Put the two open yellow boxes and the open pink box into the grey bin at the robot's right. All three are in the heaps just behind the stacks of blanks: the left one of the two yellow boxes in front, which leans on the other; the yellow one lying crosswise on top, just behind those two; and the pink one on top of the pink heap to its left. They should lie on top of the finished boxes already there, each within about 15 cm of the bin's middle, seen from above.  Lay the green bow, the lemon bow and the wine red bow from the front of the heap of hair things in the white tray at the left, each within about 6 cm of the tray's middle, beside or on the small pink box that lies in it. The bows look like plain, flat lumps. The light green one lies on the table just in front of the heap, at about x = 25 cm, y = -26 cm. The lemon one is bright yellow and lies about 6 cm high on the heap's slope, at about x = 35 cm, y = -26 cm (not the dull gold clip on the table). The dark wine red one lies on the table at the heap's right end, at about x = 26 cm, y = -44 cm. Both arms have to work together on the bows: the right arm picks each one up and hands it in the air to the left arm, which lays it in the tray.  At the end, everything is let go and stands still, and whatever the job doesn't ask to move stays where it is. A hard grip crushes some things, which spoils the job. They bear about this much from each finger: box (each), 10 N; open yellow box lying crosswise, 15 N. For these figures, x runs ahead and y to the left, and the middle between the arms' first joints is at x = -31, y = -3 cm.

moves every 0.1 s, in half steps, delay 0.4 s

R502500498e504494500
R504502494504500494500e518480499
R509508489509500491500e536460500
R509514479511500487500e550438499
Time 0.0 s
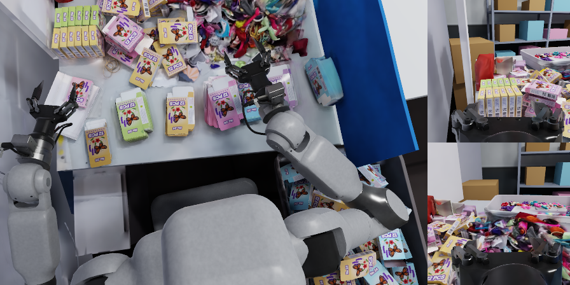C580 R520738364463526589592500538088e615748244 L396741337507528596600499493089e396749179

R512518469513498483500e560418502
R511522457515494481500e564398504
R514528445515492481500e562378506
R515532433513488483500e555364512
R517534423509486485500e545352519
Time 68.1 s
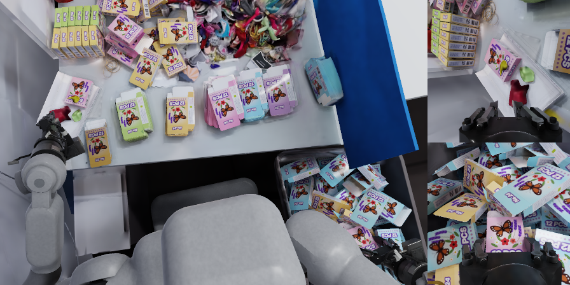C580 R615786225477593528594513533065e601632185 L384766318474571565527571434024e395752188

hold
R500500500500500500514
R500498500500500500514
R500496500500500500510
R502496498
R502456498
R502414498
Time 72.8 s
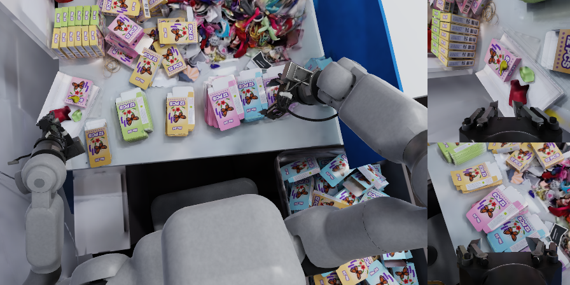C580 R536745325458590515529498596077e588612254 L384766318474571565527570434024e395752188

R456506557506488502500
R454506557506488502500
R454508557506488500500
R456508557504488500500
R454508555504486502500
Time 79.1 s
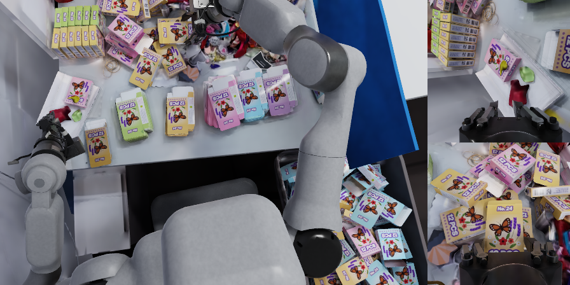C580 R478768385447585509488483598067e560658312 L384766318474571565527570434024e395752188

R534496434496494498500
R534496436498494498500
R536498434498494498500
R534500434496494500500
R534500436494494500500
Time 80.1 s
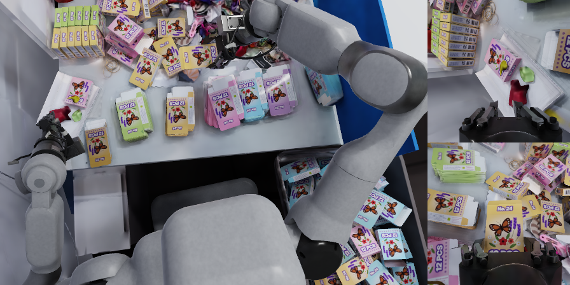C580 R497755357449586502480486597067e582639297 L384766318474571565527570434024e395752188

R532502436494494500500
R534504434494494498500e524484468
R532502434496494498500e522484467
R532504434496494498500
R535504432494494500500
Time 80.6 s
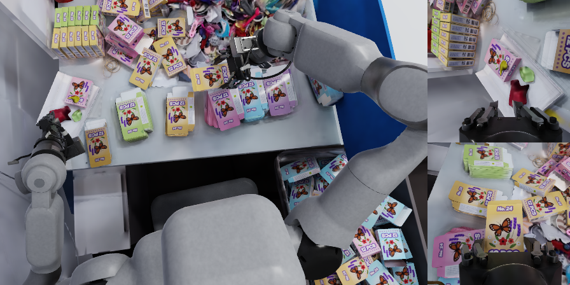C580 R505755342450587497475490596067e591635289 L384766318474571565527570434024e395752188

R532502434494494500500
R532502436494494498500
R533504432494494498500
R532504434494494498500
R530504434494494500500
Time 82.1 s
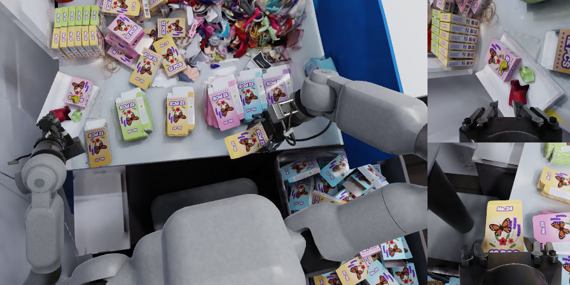C580 R531759294457588479462503592067e609630263 L384766318474571565527570434024e395752188

R530516438492498499500
R530516438492498499500
R532518436494498498500e493486480
R530516438494498498500e489484481
R532512436494498498500
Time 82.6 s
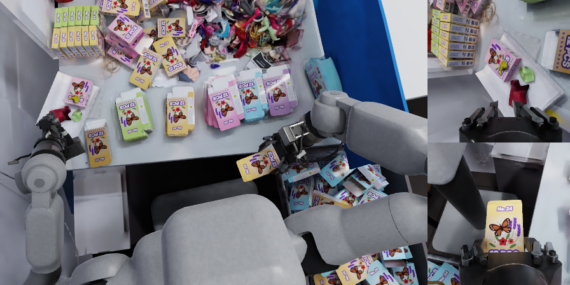C580 R540763279460588473459509591067e611629256 L384766318474571565527570434024e395752188

R532512436
R530510438496500500500
R528508436
R532508436496502502500
R530506436
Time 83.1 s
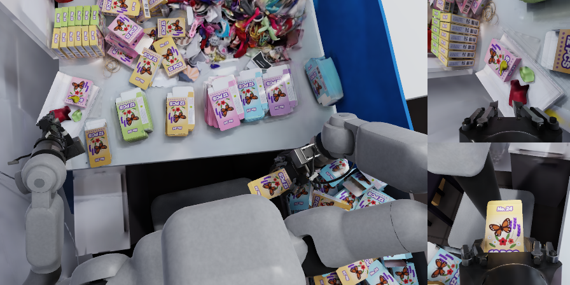C580 R548767264462587468457514589067e610626250 L384766318474571565527570434024e395752188

R534504440498504502500
R536500438500506504500
R536500442502506504500
R540500445502506504500
R544498447500504504500
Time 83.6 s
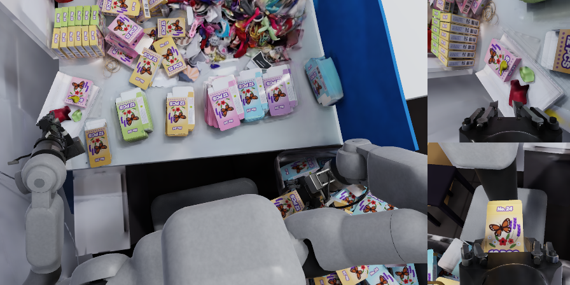C580 R557769248462586466457515589067e607622243 L384766318474571565527570434024e395752188

R547498451500504502500
R553498457498502500500
R559496458494500498500
R559496462494498498500
R562496466492496493500
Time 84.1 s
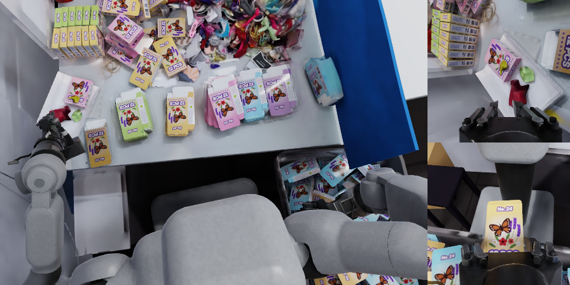C580 R567769233457585468459513590067e604618234 L384766318474571565527570434024e395752188

R564496470491492491500
R560496472491490491500
R541498481492494495500
R527510484494496498500
R521520485
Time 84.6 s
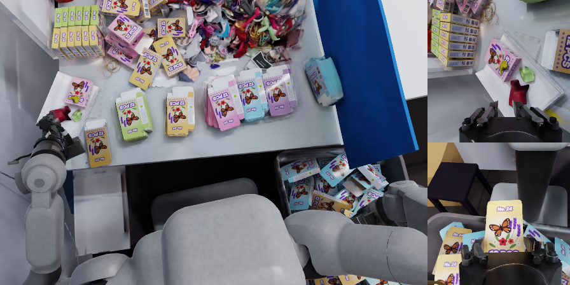C580 R581768223460584463457518588067e603617231 L384766318474571565527570434024e395752188

R519520487496498498500
R515518491
R513514491
R511512491498498498500
R510512495e507508516
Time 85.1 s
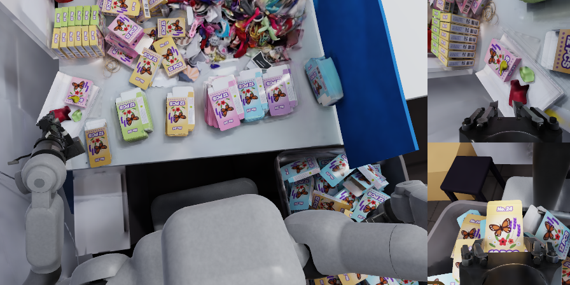C580 R589770219465583457453524585067e605619233 L384766318474571565527570434024e395752188

R509510493e509508519
R511510493
R508506495
R504504496
hold
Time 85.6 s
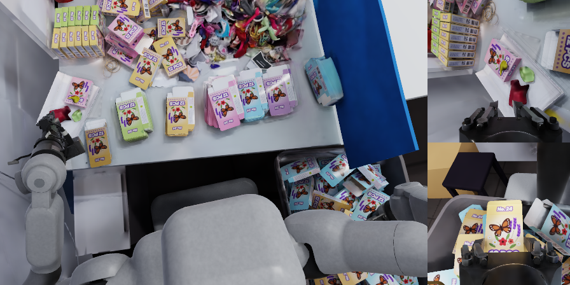C580 R591773218466583456453525584067e608621235 L384766318474571565527570434024e395752188

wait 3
R502506498
R502512498
R500510498
R500510500
R500512500
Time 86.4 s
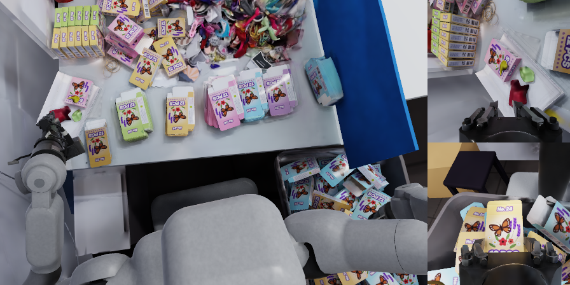C580 R593775217467583456453526584067e610623236 L384766318474571565527570434025e395752188

R500510500
R500510500e507510516
R502514500e509512519
R502510498
R502510500
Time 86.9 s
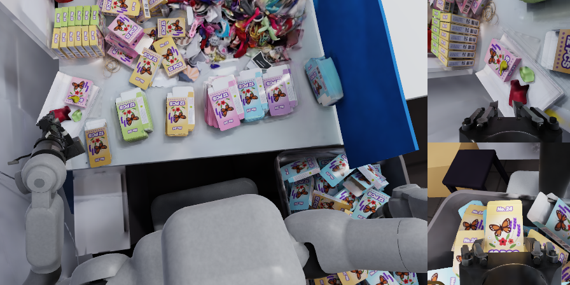C580 R593777216467583456453526584067e612625237 L384766318474571565527570434025e395752188

R502512500
R500500500
R500500500
hold
hold
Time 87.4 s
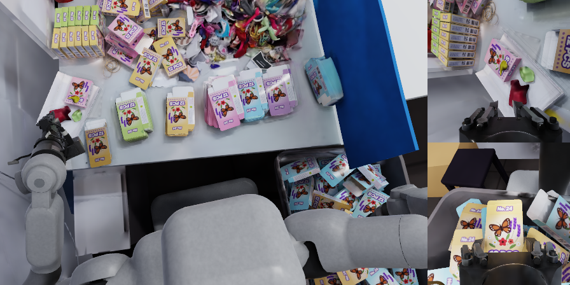C580 R593780216466583456453526584067e614627239 L384766318474571565527570434025e395752188

hold
hold
R500500500500500500514
R500498500500500500511
R500496500500500500508
R500494500
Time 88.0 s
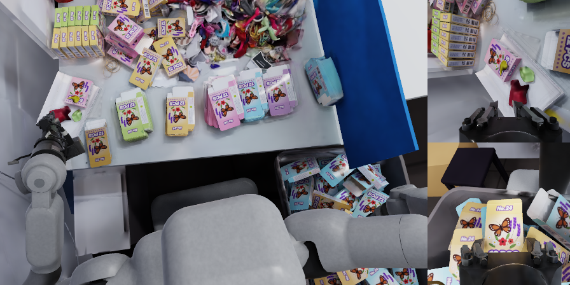C580 R593780216467583456453526584067e614627239 L384766318474571565527570434025e395752188

R500454500
R498416500
R471434508502502504500e428442499
R443464514503502508500e455470513
R439476510501502508500
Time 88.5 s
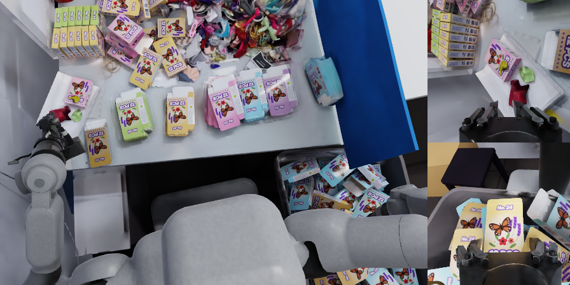C580 R593778216467583456453526584078e613626239 L384766318474571565527570434025e395752188

R439492516501500510500
R432506522503500512500
R434510522503500512500
R436510524503500512500
R436514528503498510500
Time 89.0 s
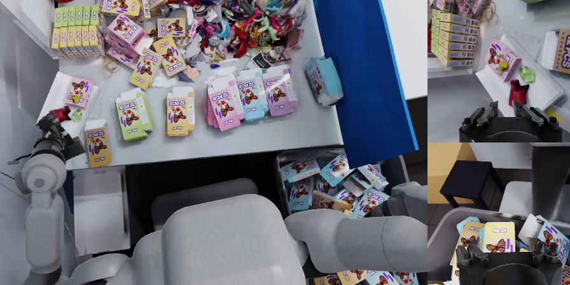C580 R583767219462582458453522585078e601616239 L384766318474571565527570434025e395752188

R438514526503498510500
R440506532501496508500
R443502540502494504500
R445500540504494504500
R451496545504494502500
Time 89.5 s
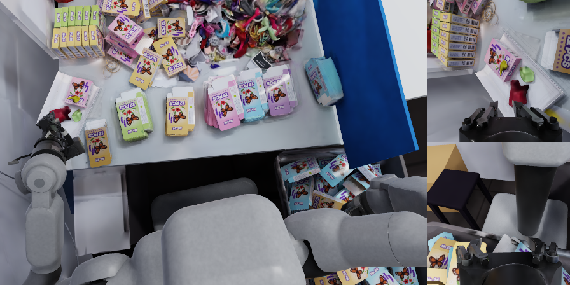C580 R567770226454580461451514586078e606620242 L384766318474571565527570434025e395752188

R454492551502492500500
R458492551502490502500
R462488552504492502500
R466484558506494500500
R468482558506492498500
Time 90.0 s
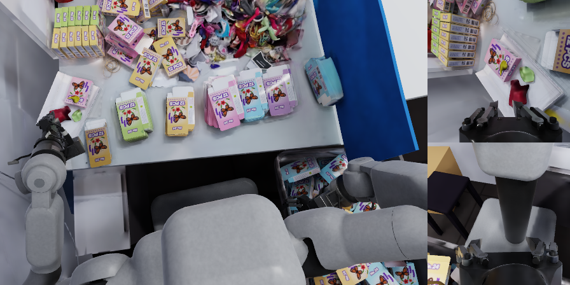C580 R554770237453579461447510584078e610625247 L384766318474571565527570434025e395752188

R466484558508492499500
R464486560508494501500
R464486556508494501500
R464488558508494499500
R462488558508494499500
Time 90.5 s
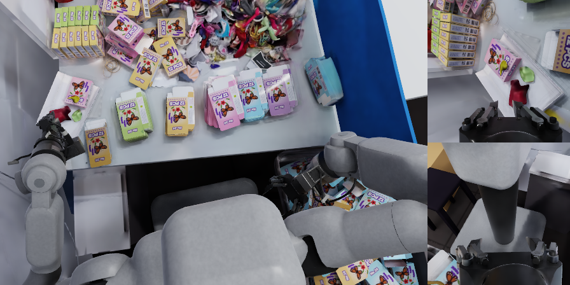C580 R544767251455581462442507581078e611627251 L384766318474571565527570434025e395752188

R462488558508494501500
R462488558508494499500
R460490559510494499500
R462490556510492499500
R460492555508494499500
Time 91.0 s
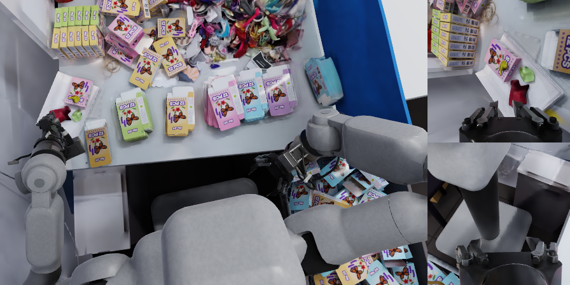C580 R534763266457583465438501579078e611629258 L384766318474571565527570434025e395752188

R458492559508494499500
R460492559510494499500
R460492559510494499500
R456492557508494497500
R456492557508496497500
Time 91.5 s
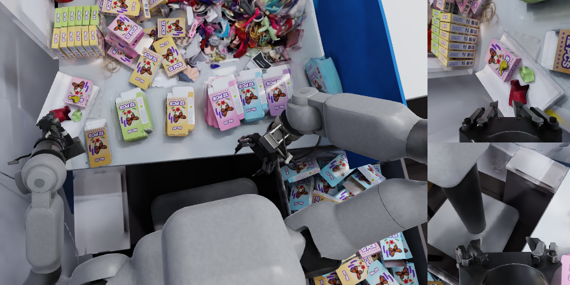C580 R523761280460586470434496575078e605629268 L384766318474571565527570434025e395752188

R456494557510494499500
R456494557510494499500
R456492555508494499500
R454492557508494497500
R454494557508496497500
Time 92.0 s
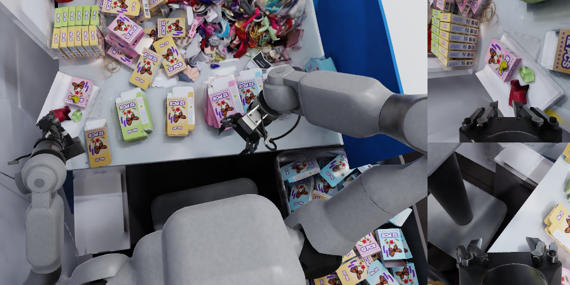C580 R513759295463589475430491571078e593627277 L384766318474571565527570434025e395752188

R454494555508496497500
R456494555508494497500
R454494557510494497500
R454494555508494499500
R454494553508494499500
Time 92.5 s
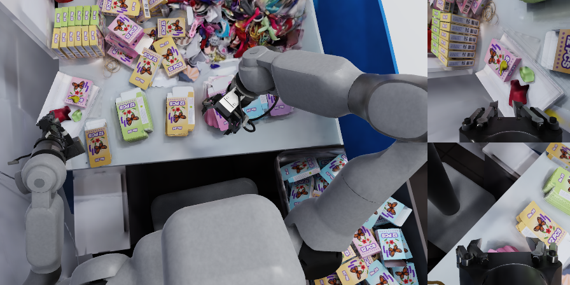C580 R501757309466592481427487567078e581626285 L384766318474571565527570434025e395752188

R452494557508496497500
R452494553508496497500
R452494555508496497500
R452494555508494497500e470524528
R450494555508494499500e478530531
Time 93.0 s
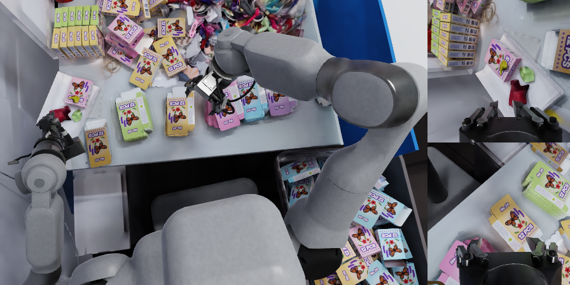C580 R490756323469594486423484562078e568626290 L384766318474571565527570434025e395752188

R450496555508496499500
R450498555510496497500
R450498553508494497500e468532528
R452500553508496497500e476542532
R448502555508496499500
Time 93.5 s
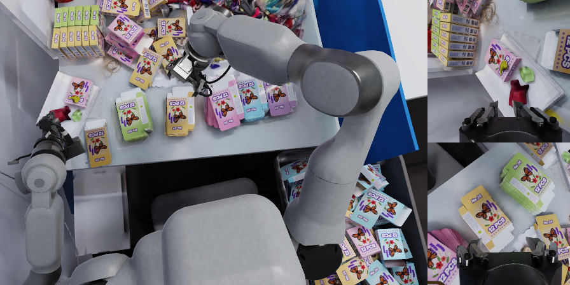C580 R478755336472596492420482557078e558631296 L384766318474571565527570434025e395752188

R448502551508494499500
R450510553508496499500
R452516551508496497500e468554530
R457518543506496496500e478558533
R466510526
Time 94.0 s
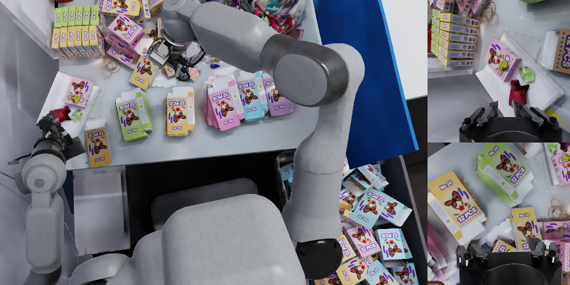C580 R466755349475597498417480552078e549639303 L384766318474571565527570434025e395752188

R481518515502500500500
R485526509
R488530503e507542520
R492524505e515542521
R490518501
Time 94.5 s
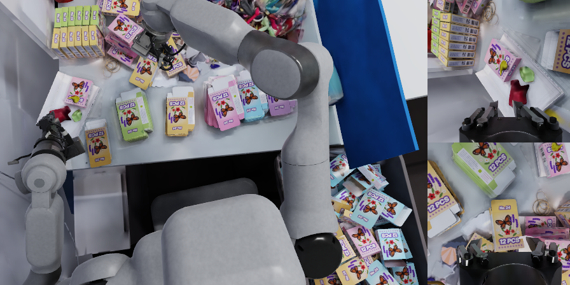C580 R457759360477597503415478549078e541649308 L384766318474571565527570434025e395752188

R492514501502498500500
R492514501
R492516499e509532513
R494516500e513538515
R492510497
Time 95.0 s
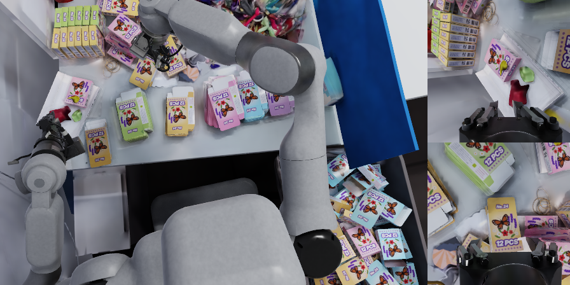C580 R455765361477597504415478548078e541656312 L384766318474571565527570434025e395752188

R496504500
hold
hold
hold
hold
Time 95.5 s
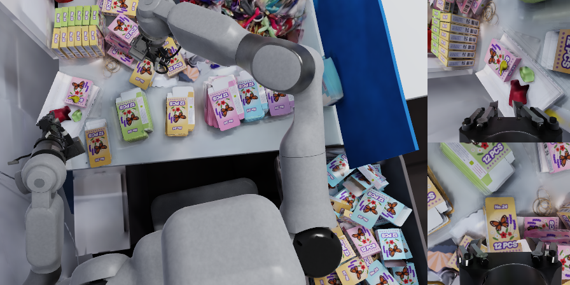C580 R453768362477597504415478548078e542661313 L384766318474571565527570434025e395752188

hold
R496506498
R496512498502500500500
R496516498
R498510496e515520509
R498512498502500500500e517526509
R494512496502502504500
R494516496504500502500
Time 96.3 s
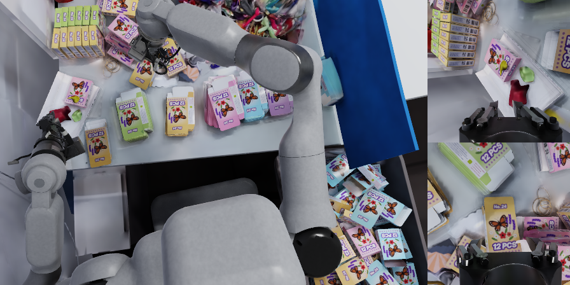C580 R452769362477597505415477547078e542662314 L384766318474571565527570434025e395752188

R496510496
R498510498e508520507
R496514500e507528509
R496516500
R498510502
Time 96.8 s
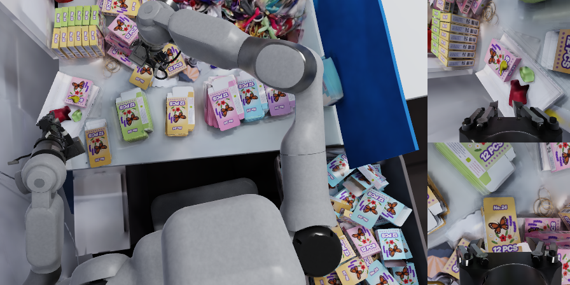C580 R452772362476597508415476547078e544666315 L384766318474571565527570434025e395752188

R498510502
R496514502
R496516502e504528506
R498512502e508528507
R498506498498502502495
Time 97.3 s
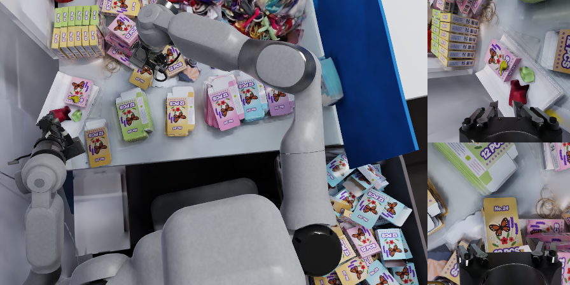C580 R451775361476597508415476547078e544670316 L384766318474571565527570434025e395752188

R500502502500502500495
R502500504500502500495
R502502502500500500495
R500502500500500500495
R500500500500500500495
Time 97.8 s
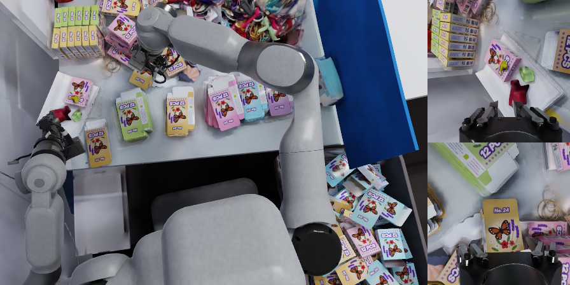C580 R450778361476597508415476547076e544674317 L384766318474571565527570434025e395752188

hold
hold
hold
R523482486500500500495
R546464469500500500495
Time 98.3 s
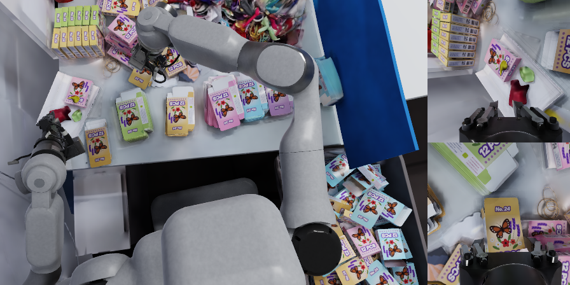C580 R450778362476597508415476547068e545674317 L384766318474571565527570434025e395752188

R548432465500500500495
R539414461498500500508
R534404464496506500500
R538406466494510500500
R545414459492514497500
R555424454492518493500
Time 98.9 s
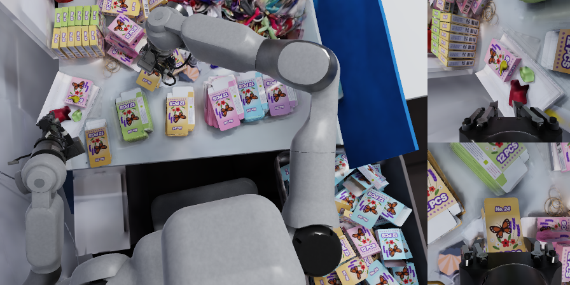C580 R459768357477597508416476548068e554667316 L384766318474571565527570434025e395752188

R555446452495516492500
R551462455494514494500e536452470
R549472457494514494500e530456472
R555476464497516492500
R559482458495516492500
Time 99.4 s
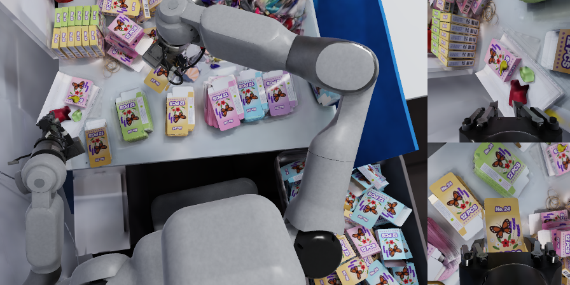C580 R471747347481598505422482560068e567654310 L384766318474571565527570434025e395752188

R557486458495516492500
R557490458494516494500e530462464
R559492456494516494500e531456460
R563494462497516492500
R559498460496516494500
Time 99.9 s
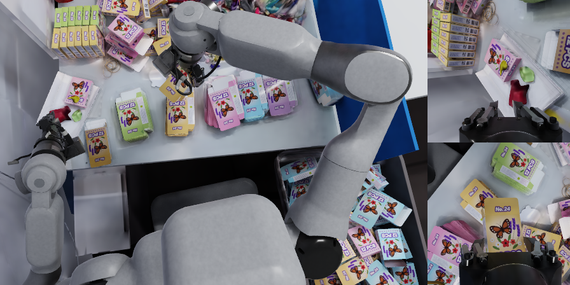C580 R483741338487599503430489571068e575646304 L384766318474571565527570434025e395752188

R561502458494516496500
R559502458494514496500e529462454
R561502458494514496500e524454447
R565502464498514496500
R563506464496514498500
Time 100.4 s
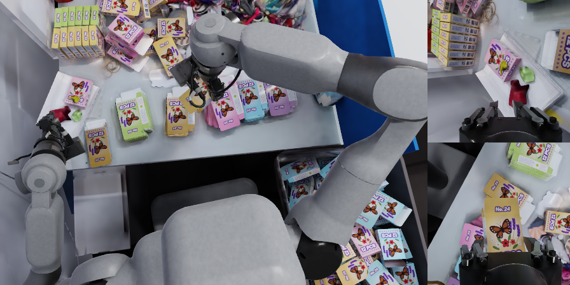C580 R500739328494600500443497582068e585639295 L384766318474571565527570434025e395752188

R559506460494514498500e533478450
R561506458494514498500e528470444
R563506464498514498500
R561508464496514500500
R561510462496514500500e532486442
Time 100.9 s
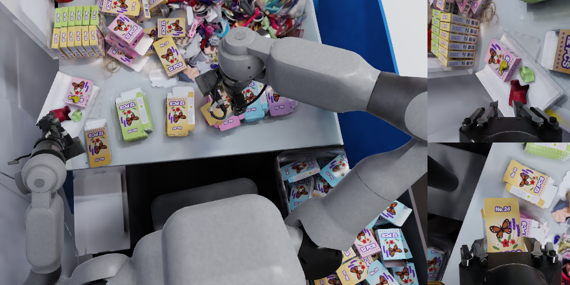C580 R515740318496600496454502589068e595634284 L384766318474571565527570434025e395752188

R559510462496514500500e522476435
R561508462496514500500
R561508460496516502500
R557508460496514502500e527490432
R555508458496514502500e511476425
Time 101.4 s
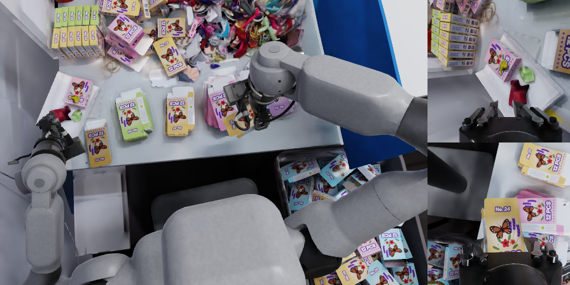C580 R531742309496600493466505594068e604631270 L384766318474571565527570434025e395752188

R561508460498518500500
R555510458498518500500
R553510455498518502500e505486420
R555510454498520502500e490472411
R557508456500520500500
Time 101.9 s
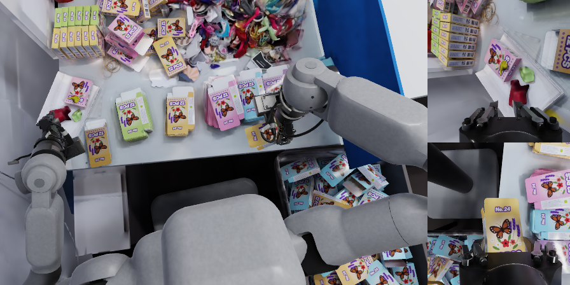C580 R546744299494599490480508598068e611628253 L384766318474571565527570434025e395752188

R551508453500520502500
R551508453502520502500e476480408
R551508455502520502500e462472411
R551508451502522502500
R551510451502522502500
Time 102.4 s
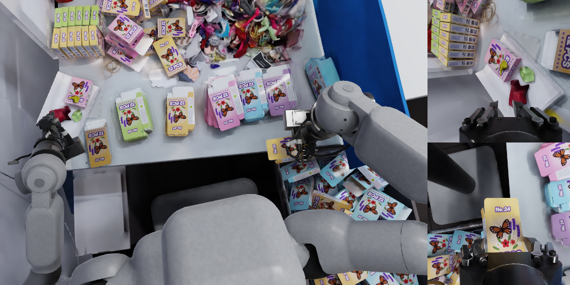C580 R560746288491599490497509600068e614627233 L384766318474571565527571434025e395752188

R549510453504522502500
R547510453504522502500
R547510451506522504500
R547510455506522504500
R547510455506522502500e444498434
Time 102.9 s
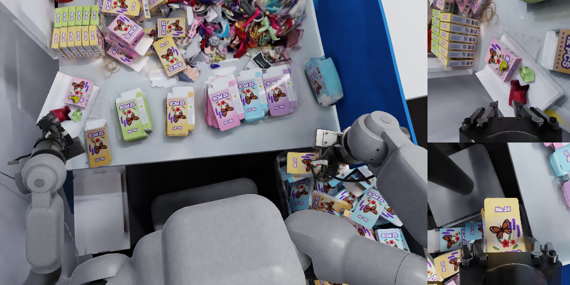C580 R574748277488599494515508599068e607624210 L384766318474571565527571434025e395752188

R551512455508522503500e442500440
R549514455508522503500
R549516457506524502500
R553516459506526500500
R555516464508526499500
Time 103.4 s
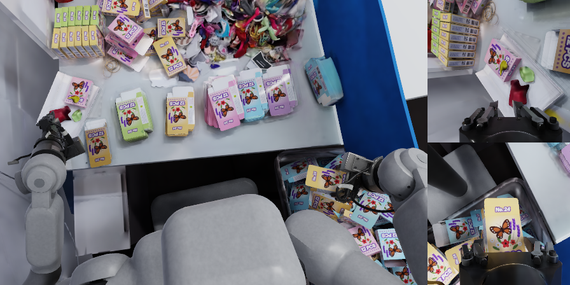C580 R587751265485599502533503594068e595624190 L384766318474571565527571434025e395752188

R555518464508526499500
R555518462508526499500
R555518462508524499500
R555518462508526497500
R559518460508526495500
